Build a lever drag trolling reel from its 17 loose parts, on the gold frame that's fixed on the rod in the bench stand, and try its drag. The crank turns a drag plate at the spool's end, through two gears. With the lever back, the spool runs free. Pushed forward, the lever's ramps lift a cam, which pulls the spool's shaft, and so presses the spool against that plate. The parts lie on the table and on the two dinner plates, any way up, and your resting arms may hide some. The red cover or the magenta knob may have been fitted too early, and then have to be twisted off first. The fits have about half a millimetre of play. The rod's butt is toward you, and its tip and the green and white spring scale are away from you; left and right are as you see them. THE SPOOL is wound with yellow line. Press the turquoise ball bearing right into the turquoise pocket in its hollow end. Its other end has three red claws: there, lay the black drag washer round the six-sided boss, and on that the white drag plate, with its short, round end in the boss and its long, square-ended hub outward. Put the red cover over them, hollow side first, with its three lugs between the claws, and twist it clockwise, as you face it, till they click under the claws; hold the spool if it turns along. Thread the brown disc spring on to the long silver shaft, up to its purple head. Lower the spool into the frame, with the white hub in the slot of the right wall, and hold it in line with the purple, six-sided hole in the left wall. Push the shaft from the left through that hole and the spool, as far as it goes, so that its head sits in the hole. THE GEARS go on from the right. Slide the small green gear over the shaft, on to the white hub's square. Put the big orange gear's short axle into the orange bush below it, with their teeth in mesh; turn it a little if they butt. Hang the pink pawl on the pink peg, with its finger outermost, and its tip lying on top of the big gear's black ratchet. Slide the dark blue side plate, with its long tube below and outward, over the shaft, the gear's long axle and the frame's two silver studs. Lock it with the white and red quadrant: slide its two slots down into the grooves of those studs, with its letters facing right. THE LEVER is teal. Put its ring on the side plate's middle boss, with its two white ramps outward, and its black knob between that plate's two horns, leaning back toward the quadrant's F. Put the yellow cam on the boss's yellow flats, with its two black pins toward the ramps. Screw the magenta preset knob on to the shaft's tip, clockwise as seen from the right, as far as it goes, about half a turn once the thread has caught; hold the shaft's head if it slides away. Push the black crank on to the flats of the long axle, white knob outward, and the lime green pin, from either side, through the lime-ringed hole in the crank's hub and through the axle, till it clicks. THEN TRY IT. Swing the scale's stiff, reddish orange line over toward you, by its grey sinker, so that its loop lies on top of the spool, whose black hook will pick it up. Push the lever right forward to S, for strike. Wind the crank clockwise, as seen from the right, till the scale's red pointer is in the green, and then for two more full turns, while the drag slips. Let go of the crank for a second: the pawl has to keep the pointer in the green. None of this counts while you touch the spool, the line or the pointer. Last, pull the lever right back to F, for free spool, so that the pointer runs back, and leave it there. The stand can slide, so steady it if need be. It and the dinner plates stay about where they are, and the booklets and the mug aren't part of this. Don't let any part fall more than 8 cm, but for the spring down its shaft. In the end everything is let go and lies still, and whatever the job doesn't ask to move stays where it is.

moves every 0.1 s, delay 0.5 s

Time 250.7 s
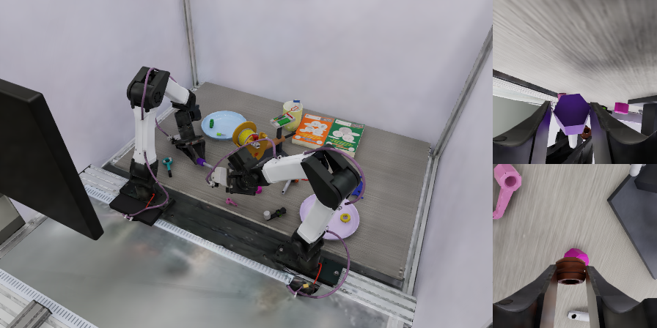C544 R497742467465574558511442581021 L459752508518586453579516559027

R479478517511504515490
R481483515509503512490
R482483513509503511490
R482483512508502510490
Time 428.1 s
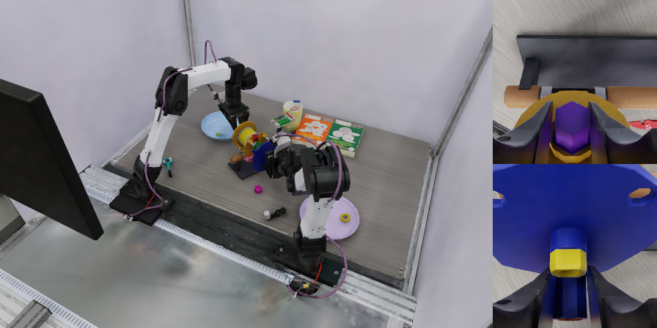C544 R517732491447524582584499554023 L498728529496600500586503551024

R497500497
R497500497
R498500497
R498500497
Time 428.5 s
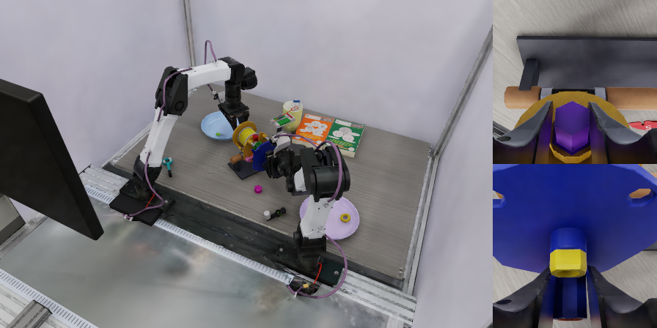C544 R517732491448524582584499554023 L497728529496600501586503551024

R497500497
R500500497
R502500497
R503496499502499500490
R503491502504500500490
R505495501502500500490
R506498501501501500490
R505502499499501499490
R503506496497500499490
R502508495497499500490
R501509493496498500490
R499506494497497500490
R497502494499496500490
R496498496501496501490 L499500502
R496494499503496501490 L499500502
R498491501504497501490 L499500502
R500489503505498501490
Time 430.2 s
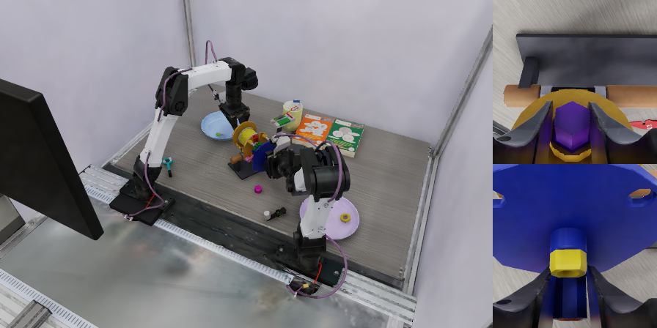C544 R517733491448525582584499554023 L498728528496600501586503551024

R502490504504499500490
R504491504504501500490
R504495503502501500490
R505499502501501500490
R504502500499501499490
R503504499498500499490
R503506498
R501502499499499500490
R500498500501499500490
R500498500
R500498500
R500498500
R500498500
R500498500
R500498500
R500498500
R500498500
R500498500
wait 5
R499494502503499500490
R499490504504499501490
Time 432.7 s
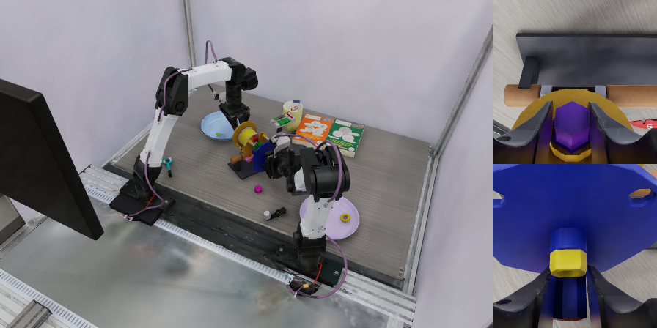C544 R516733491448525581584499554023 L498728528496600500586503551024

R501491505504500500490
R502491506504501500490
R503495505503502500490
R503498504501502499490
R502502502500501499490
R501505500498501499490
R500506499498500499490
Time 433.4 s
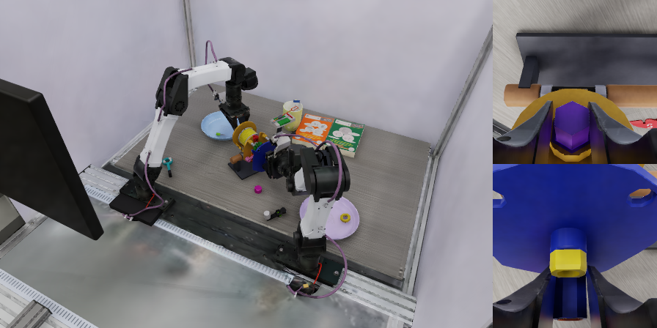C544 R516732491447525581584499555023 L498728528496600500586503551024

R498507498497499499490
R497505498498498500490
R496502499499498500490
R496499501501498500490
R496495502502498500490
R497493504503499500490
R498490506505500500490
R499494505503500500490
R499496504502500500490
R499499503501500500490
R499499504
R499499504
R499499504
R499498504
R499499504
R499499504
R500499503
R500499502
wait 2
R500500501
R499500502
R498500502
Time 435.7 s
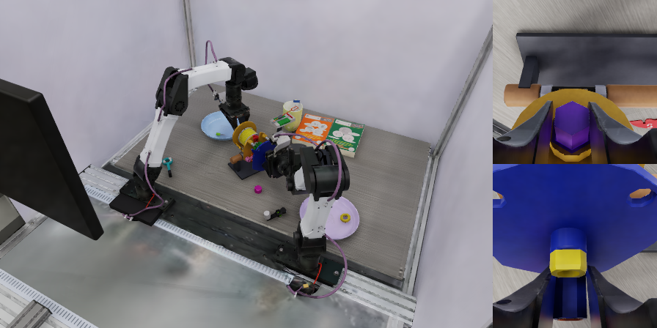C544 R516732492447525581584499555023 L498728528496600500586503550024

R498500503
R498500503
R498500503
R498500502
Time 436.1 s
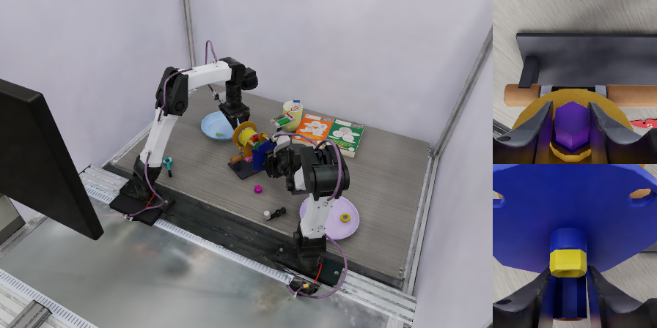C544 R516732492447524581584499555023 L498728528496600500586503551024

R498500502
R498500503
R497500503
R498500503
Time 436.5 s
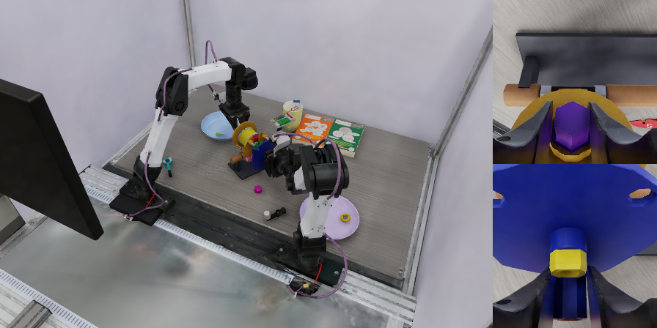C544 R516732493447524581583499555023 L498728528496600500586503551024

hold
hold
hold
hold
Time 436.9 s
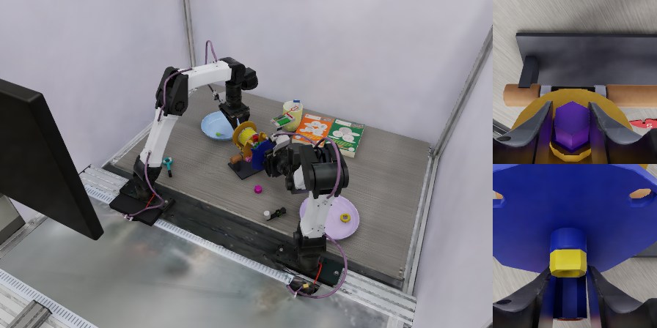C544 R515732493446524581583499555023 L498728528496600500586503551024

R499500501
R498501502
R497501503
R497500504
R497500503
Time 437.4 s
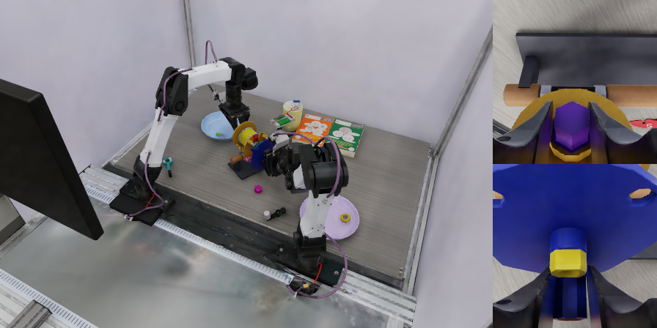C544 R515732494447524581583499555023 L498728528496600500586503551024

R498500503
R498500503
R497500503
R498500502
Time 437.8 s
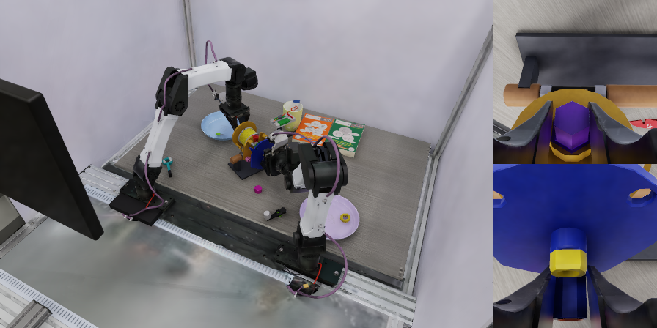C544 R515732495447524581584498555023 L498728528496600500586503551024

R498501502
hold
hold
hold
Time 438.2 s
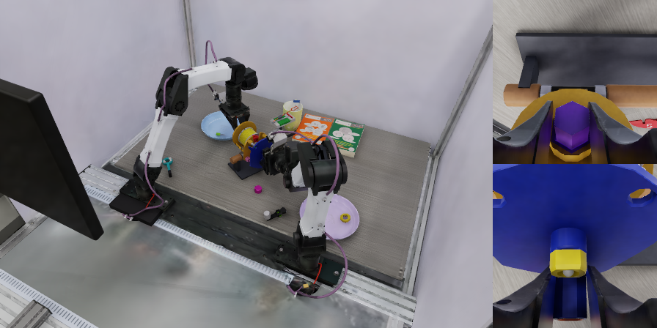C544 R514732496447524581584498555023 L498728528496600500586503551024

hold
hold
R499501500
R499501501
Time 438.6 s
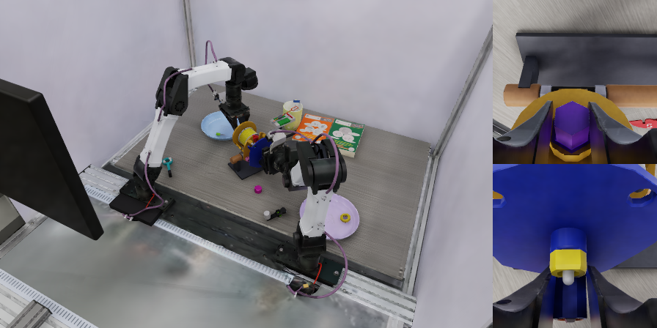C544 R513732497447524581584498555023 L498728528496600500586503551024

R498501501
R498500502
R498501502
R498501502
R498501502
R498501502
R498500502
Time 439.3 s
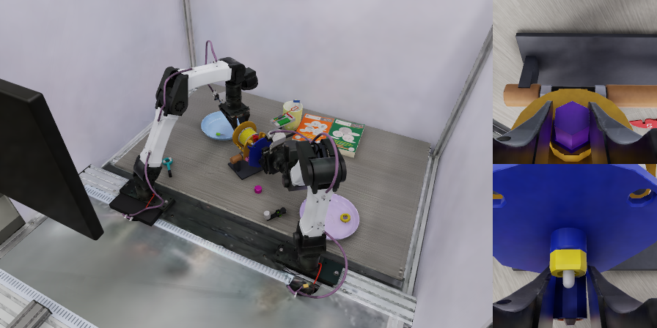C544 R513732497447524581584498555023 L498728528496600500586503551024

R498500503
R498500503
R498500502
R498500502
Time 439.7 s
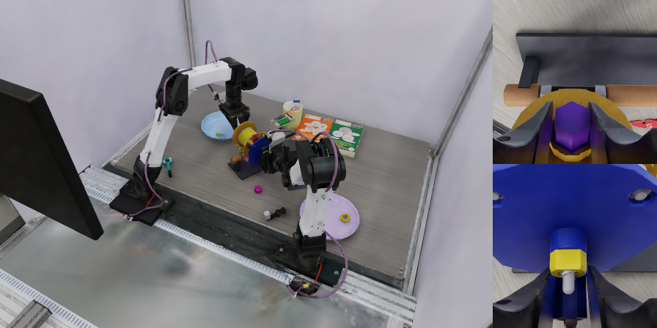C544 R513732497447524581584498555023 L498728528496600500586503551024

R498500502
hold
hold
hold
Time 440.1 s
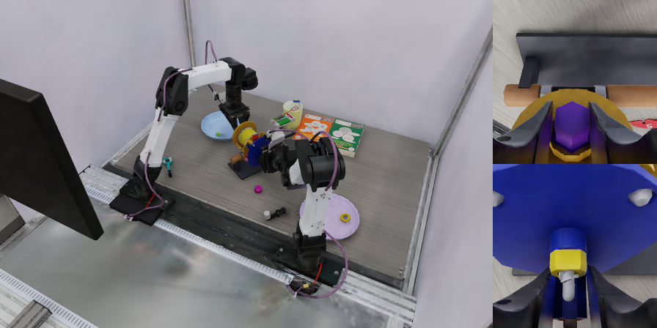C544 R512732498447524581584499555023 L498728528496600500586503551024

hold
hold
R499500501
R499500501499499500490 L499499501
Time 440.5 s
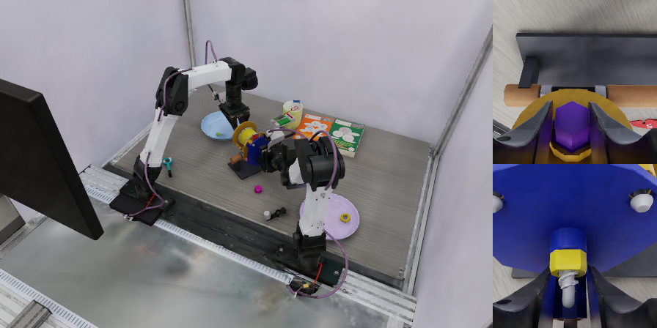C544 R512732499447524582584498555023 L498728528496600500586503551024

R499500502
R498499502 L499500502
R498500502
R498500502 L499500501
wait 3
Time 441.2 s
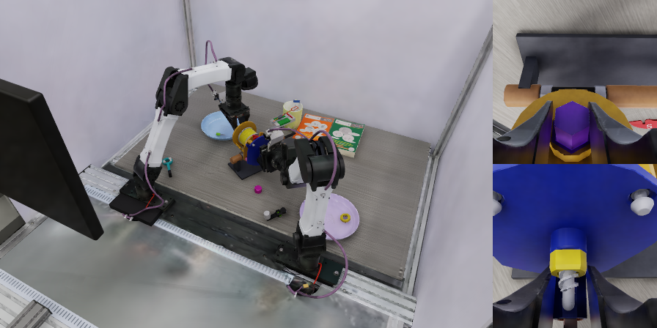C544 R512732499447525581584499555023 L498728528496600500586503551024

hold
R500500500
hold
hold
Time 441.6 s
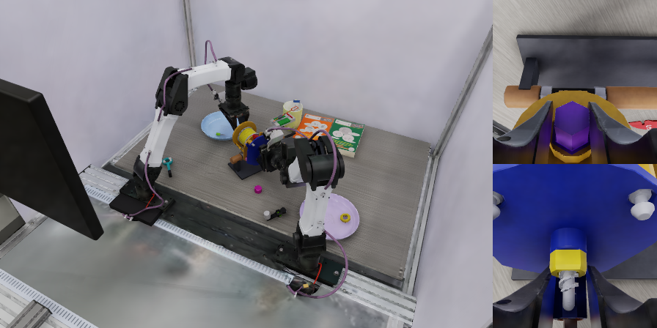C544 R511732500447525581584499555023 L498728529496600500586503551024

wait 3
R500500500500500500516 L500500500499500500514
R500500500500500500516 L500500500500500500513
R500500500500500500515 L501500500500500500512
R502503498
R502503499
R502503499
R502503499
R502503499
R502503499
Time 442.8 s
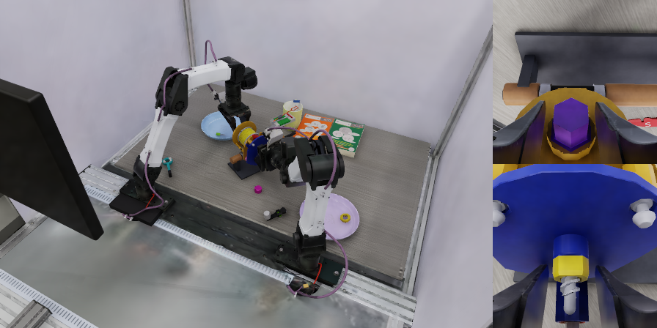C544 R511732500446524581583499556037 L498728528497600500586503551036

R502503499
R502503498
R501503498
R501503498
R501503498
R501503498
R501503498
R501503498
R501503498
R501503498
R501503498
R509508486494501499500 L496491497498501500500
R516513474489502498500 L494481495498502501500
R519516469487502498500 L493478494497503501500
R526513462484506499500 L488478493497504500500
R533512461482509499500 L483481492496506500500
R532513462481510499500 L482485492495505499500
R532510465479512500500 L472482491495507497500
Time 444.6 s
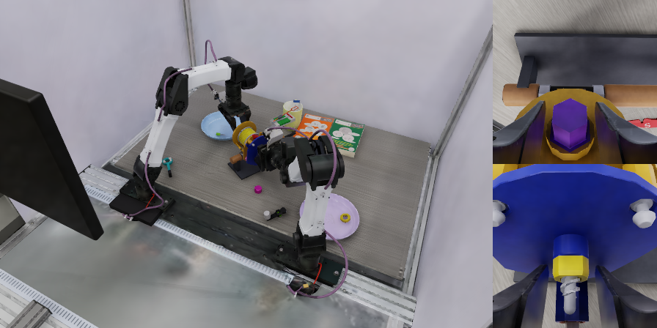C544 R511731499446524581583499556037 L498726529497600500586503551036

R532514468475514500500 L463480488495508495500
R527520472475513501500 L465480486495508495500
R526515478477513501517 L459485484495508495491
R525512481479513501517 L458492483495509495491
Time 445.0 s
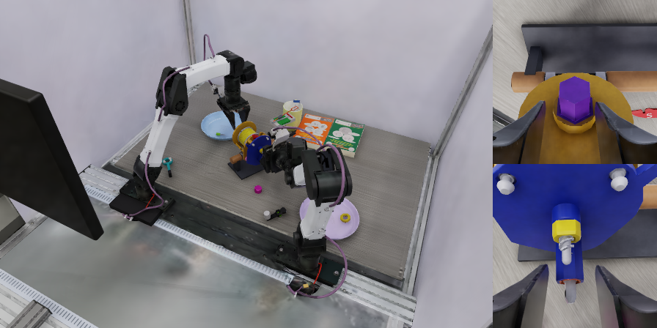C544 R518725492451527583586500551037 L496722529496600499588504548036

R527510482479514501512 L454500480493510496493
R527506483480515501500 L454501484494510494500
R527506484481515501500 L457503487496510493500
R526507483481515501500 L458506486496510493500
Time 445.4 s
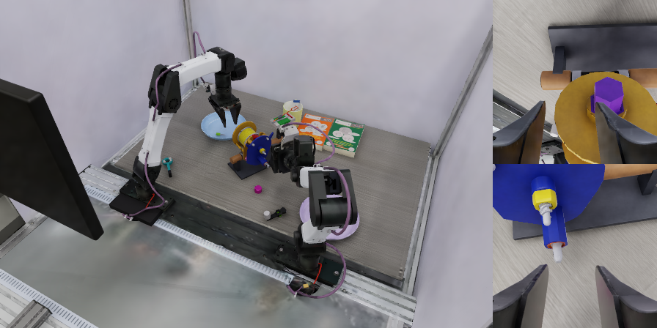C544 R525724486460537584591506541042 L487717528498600497590503544034

R520511484483512501500 L472505488497508493500
R520511485483512502500 L474507489498508493500
R520510486483513502500 L472512490498508493500
R524508488483514502500 L464517487496508494500
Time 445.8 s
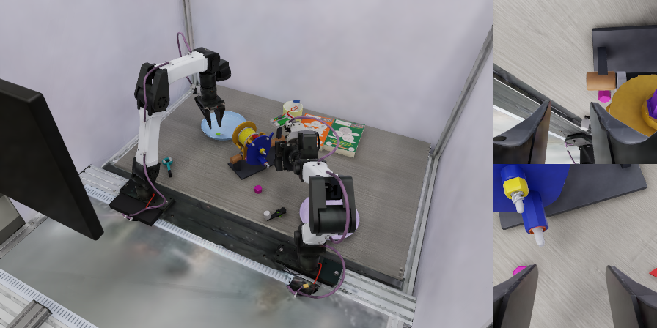C544 R532723485470546583595511529054 L472719524497599489592507539028

R519510489485512502500 L472511490498507494500
R519514489484512502500 L474513491498507494500
R519516488483512502500 L474516491499508493500
R522514490482514502500 L467522488497508494500
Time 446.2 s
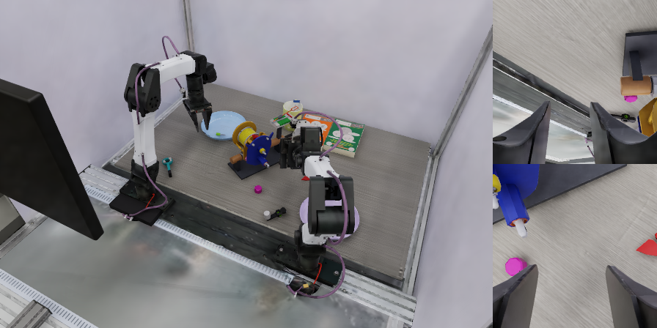C544 R537723483478554581597514518054 L462723521499599485594506533028

R518511490485512501500 L474517490498506494500
R518513490484512501500 L476518490498505494500
R518515490483513502500 L476521489498505495500
R521516492481514502500 L470526485496504495500
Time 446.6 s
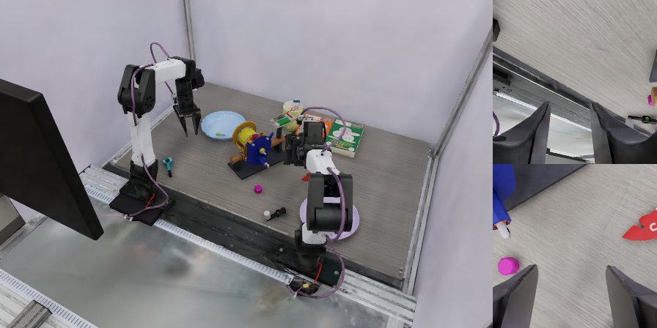C544 R542723483485561578599515507054 L452727519499598481595506529028

R518515491484512502500 L477519488497503496500
R518516491484512502500 L478521488498504496500
R518517490484513502500 L477525488498505496500
R520518493482515502500 L471532483495504496500
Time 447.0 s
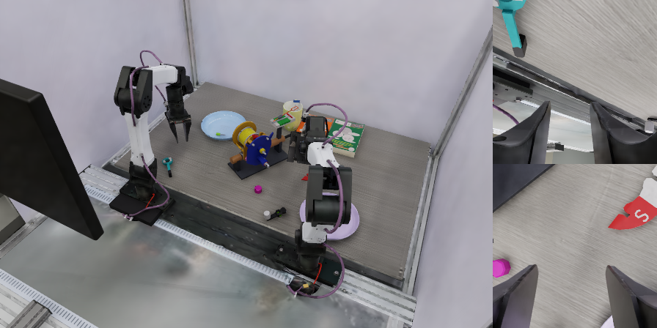C544 R547724484492567574599516496054 L443734517500597477596506526028

R524522497479518502500 L477524487496503497500
R526525499477520502500 L488516491498503497500
R528529501475522502500 L497508494500504497500
R528532500474523502500 L500505493499503498500
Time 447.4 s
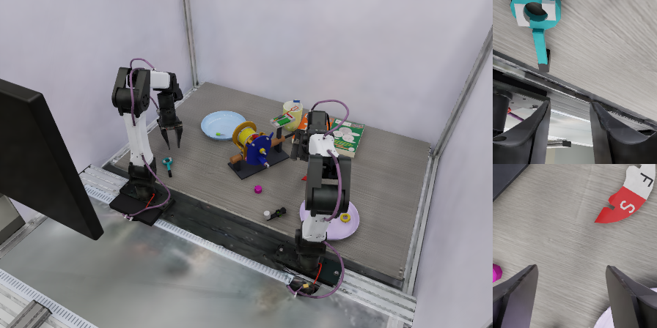C544 R552726486498574568598516485054 L435740514502596473597505525028

R526533502475522502500 L501504491498502498500
R524531502477520502500 L501504490498502498500
R520526498480517502500 L501503491
R516522493483514502500 L502501495
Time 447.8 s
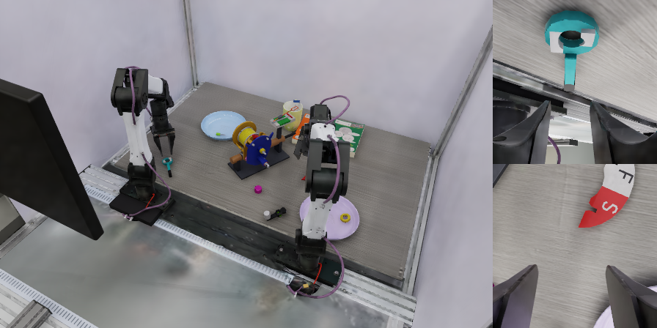C544 R558731491506582556594514469054 L429745513503596471597505525028

R513518490485512501500 L502499499
R511517490486510501500 L502498501
R511516489486509501500 L502498501
R510515487487508501500 L502498500
